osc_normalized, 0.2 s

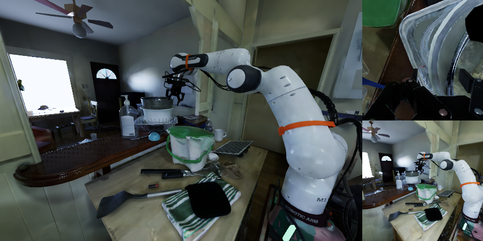R 754 -116 194, 19 9 -98, 88 43 21, 71. Camera 89 545 325, 64 -72 -27, -75 -66 2

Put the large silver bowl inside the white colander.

[-0.130, -0.004, 0.205, -0.002, 0.007, -0.009, -1.00]
